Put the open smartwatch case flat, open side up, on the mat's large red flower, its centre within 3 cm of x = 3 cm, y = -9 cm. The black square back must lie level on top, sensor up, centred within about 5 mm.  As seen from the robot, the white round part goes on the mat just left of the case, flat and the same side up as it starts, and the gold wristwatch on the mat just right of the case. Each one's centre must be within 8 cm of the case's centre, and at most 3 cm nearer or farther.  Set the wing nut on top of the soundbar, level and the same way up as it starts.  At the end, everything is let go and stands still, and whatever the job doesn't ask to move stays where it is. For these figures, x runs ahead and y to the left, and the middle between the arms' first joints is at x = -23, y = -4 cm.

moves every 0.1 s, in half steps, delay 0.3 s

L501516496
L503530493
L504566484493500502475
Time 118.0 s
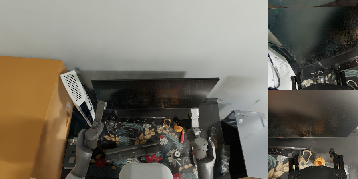C563 R570777348491559581599502510072e590766221 L463779358518558579597501477072e425768237

L504590478489500502475
L507616471484500502484e480490479
L508628469484500502500e483490483
L505620470486500503500
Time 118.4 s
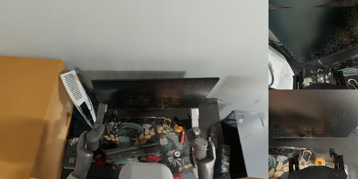C563 R570777348491559581599502510072e590766221 L463787356517559579598501478057e424767234

L506608472489500502500
L505578481491500501500
L505556483494500500500
L503524493
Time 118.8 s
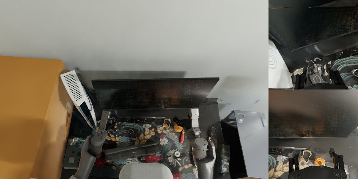C563 R570777348491559581599502510072e590766221 L465809351516566573598500478048e422766231

L502510494
L502502501
hold
hold
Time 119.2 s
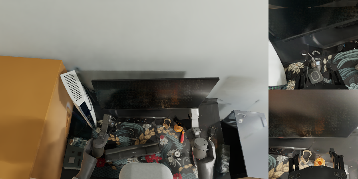C563 R570777348491559581599502510072e590766221 L465818349516569571598500479048e423766230

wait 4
L505514510
L506530522
L505540521
L502542516
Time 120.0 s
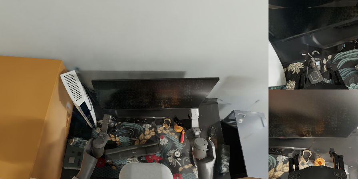C563 R570777348491559581599502510072e590766221 L465819349516569571598499479048e423767230

L502534507
L502524501
L500512500500500500474
L500506500500500500474
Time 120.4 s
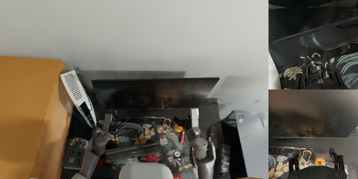C563 R570777348491559581599502510072e590766221 L466826353516569571598499479048e425768234

L500502500500500500484
L500500500500500500487
L500500500500500500487
L500500500500500500487
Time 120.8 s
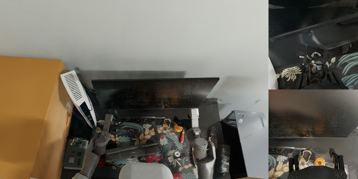C563 R570777348491559581599502510072e590766221 L466828353516569571598499479036e425768234

L502498511
L506496524
L507472520
L506450511
L524422488502512501490
L545408468503524499490
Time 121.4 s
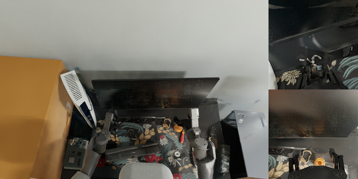C563 R570777348491559581599502510072e590766221 L467828355516569571598499478036e425768236

L566414440504536500490
L579428424504542500490
L590448408503546499490
L592456407504546500490
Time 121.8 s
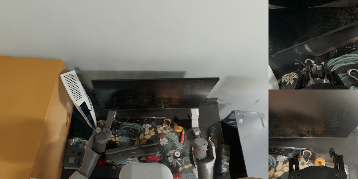C563 R570777348491559581599502510072e590766221 L474813351525568569594499467036e422766236

L594468403504548500490
L597472400503550499490
L593482399503550499490
L594486402503548499490
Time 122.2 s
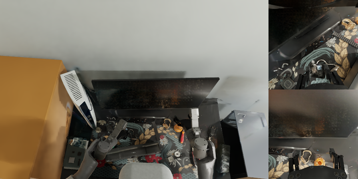C563 R570777348491559581599502510072e590766221 L493802334546566559579500439035e412761234

L593498399500542500490
L594502397500538500490
L585518402499520502490
L576530410497504503490
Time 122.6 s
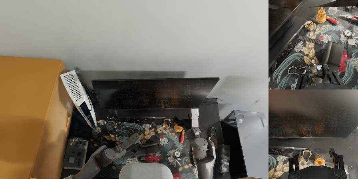C563 R570777348491559581599502510072e590766221 L512799313564565541554500416035e407757238

L554558429494494504490
L531584454493490506490
L511596478494488504490
L503592493497490501490
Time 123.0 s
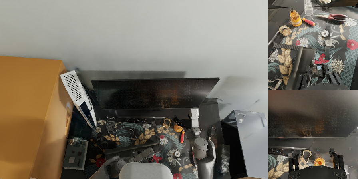C563 R570777348491559581599502510072e590766221 L527804296566566534545501411035e413761237

L497574503499488502490
L497554503499486502490
L499532504498490499490
L497524503
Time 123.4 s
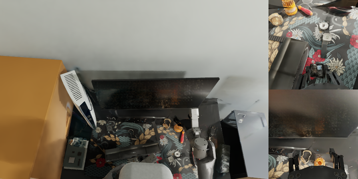C563 R570777348491559581599502510072e590766221 L530821293562568538552500414035e419765232

L496512505
L499504502
hold
hold
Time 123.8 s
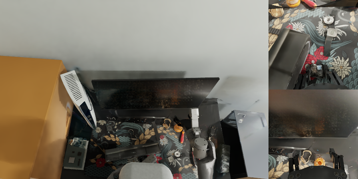C563 R570777348491559581599502510072e590766221 L530828293560569541556500417035e421766230

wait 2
L499502504
L499504504
L499504502500500500514
L500502500500500500506
hold
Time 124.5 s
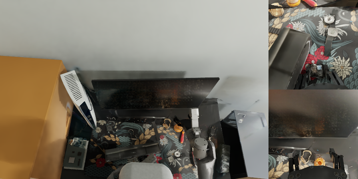C563 R570777348491559581599502510072e590766221 L530828294560569541556500417035e421766230

hold
hold
hold
hold
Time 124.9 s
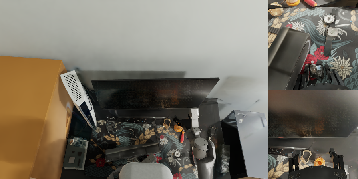C563 R570777348491559581599502510072e590766221 L530828294560569540556499417041e421766230

L491488494
L483476489
L479456483499506502500
L479440481499512502500
L482440486501508498508
L480450490501500498508
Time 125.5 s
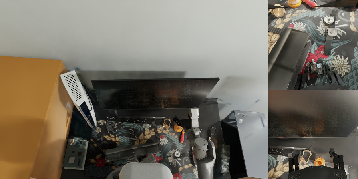C563 R570777348491559581599502510072e590766221 L528825293560569540556500417041e419764229

L463454485501498496505
L444452484503498493500
L417450504506496491500
L403448522506494490500
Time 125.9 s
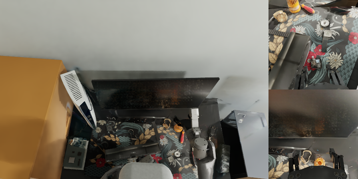C563 R570777348491559581599502510072e590766221 L524815291562569538553500415048e413761229

L403466556505478493500
L408486582503462499500
L425502587499452502500
L440514582494450504500
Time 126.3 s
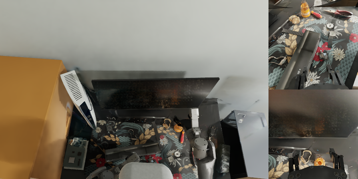C563 R570777348491559581599502510072e590766221 L510804292566562543556499417048e398746226

L457518567492454503500
L460514564495456502500
L456520562493454502500
L453524565490450503500
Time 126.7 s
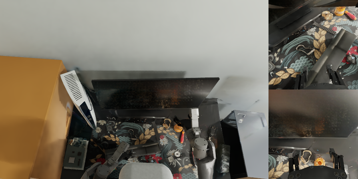C563 R570777348491559581599502510072e590766221 L493805311545564562581499442048e402748221

L438532577488440504500
L426536585487434501500
L424538580487438499500
L427538570490446498500
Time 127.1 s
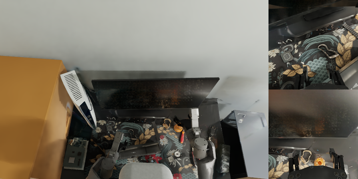C563 R570777348491559581599502510072e590766221 L482810324519569570597500474048e418760218

L447530548494464500500
L465522529498478499500
L484512513498490499500
L494504504
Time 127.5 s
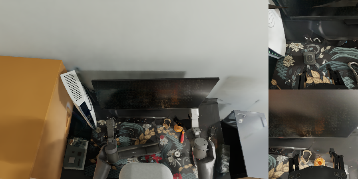C563 R570777348491559581599502510072e590766221 L467817338491574566599500514048e439770223

Le491500505
Le490498503
hold
hold
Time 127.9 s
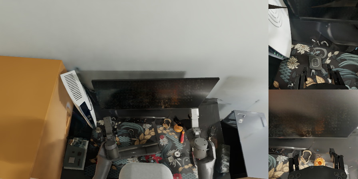C563 R570777348491559581599502510072e590766221 L464819341486575564598500521048e443772226

hold
hold
L498516510500502500500
L494530521
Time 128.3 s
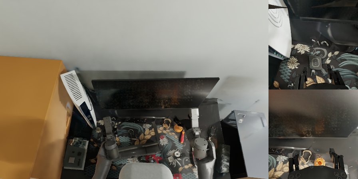C563 R570777348491559581599502510072e590766221 L464819341486575564598500521048e442772226

L492540520500502500500
L493542517
L494534509
L497524503
L497512501500502500477
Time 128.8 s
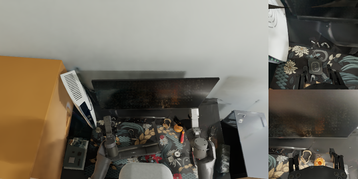C563 R570777348491559581599502510072e590766221 L463825344488575565598499520048e440772229

L498508499500502500477
L501506496498500499485
L501506496497500501490
L500506496497500501490
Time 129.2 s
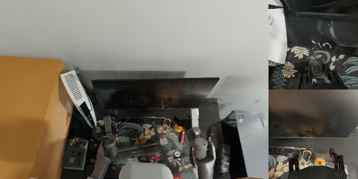C563 R570777348491559581599502510072e590766221 L462829346488575565598499519038e439772230

L501506496498500499490
L501506496
L500506496
L500506496
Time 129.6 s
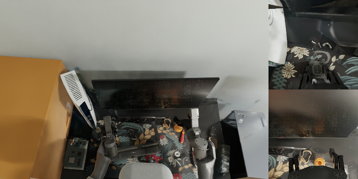C563 R570777348491559581599502510072e590766221 L462829346488575565598499519036e439772230

L501506496
L501506496
L500506496
L500506496
L501506496
L501506496
L502488494
L502470494
L517430489500512500490
L534404483502526501490
L564402467504544501490
L590414451502556501490
L606430443500566500490
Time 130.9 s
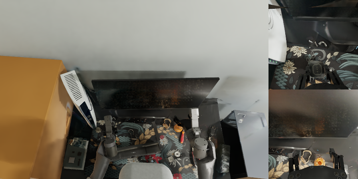C563 R570777348491559581599502510072e590766221 L465821343492576564599499513036e438771229

L609442446502570501490
L594458457502564501490e413466569
L579468469502554501490e423464582
L559476480503546503490
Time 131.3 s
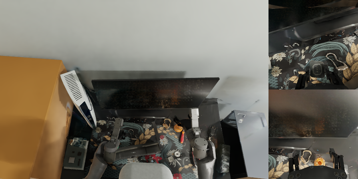C563 R570777348491559581599502510072e590766221 L484806333519577561596499471036e427768230

L557478481504540501490
L552482484504538501490
L552486482502538501490e471464579
L557486480503538503490e480464584
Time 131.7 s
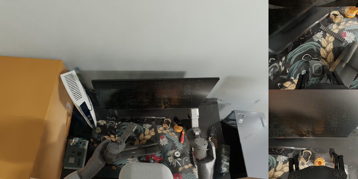C563 R570777348491559581599502510072e590766221 L500801325541577549578498438036e414762244

L561484477503538503490
L576484448503534499490
L584484428504528500490
L575504396501512496490
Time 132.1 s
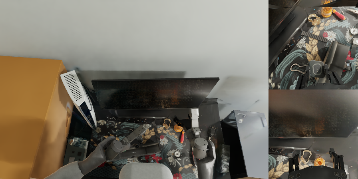C563 R570777348491559581599502510072e590766221 L512799319552577536559498419036e410757257

L556522389502494494490e527534453
L535566394497494497490e503514460
L523592414
L505604455499498502490
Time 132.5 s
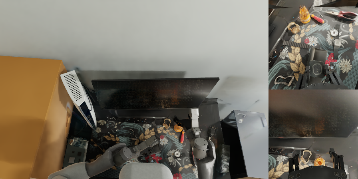C563 R570777348491559581599502510072e590766221 L526799305557576532549501413036e415759260

L501600477499494502490
L496574499499490502490
L499552502497488501490
L502530507500492500490
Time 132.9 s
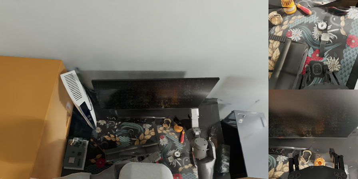C563 R570777348491559581599502510072e590766221 L530816292557575534551500414036e416762254

L502520507
L500508504
hold
L503496503
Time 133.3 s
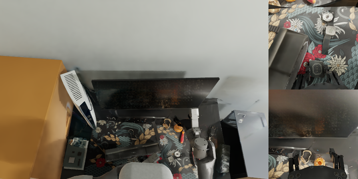C563 R570777348491559581599502510072e590766221 L530826292554576536556499417036e417763252

L503496503
L503496503
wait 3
L499502504
L497504507
L498504506500500500514
L497504503500498500507
L497502501
